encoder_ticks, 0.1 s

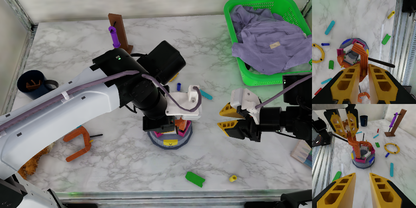R joints 9 61 37 -31 -52 -49, 222 -139 153, 24 83 -51, 96 -28 0, 26. L joints -48 99 89 -66 12 38, 215 -1 162, -1 -33 -94, -100 -2 2, 15. Camera -4 8 696, 45 4 -89, -1 -100 -5
2154,2744,2473,1690,1457,1486,26,1496,3170,3064,1302,2187,2476,15

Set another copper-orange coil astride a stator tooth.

2154,2744,2473,1690,1457,1486,26,1498,3192,3066,1302,2189,2478,0
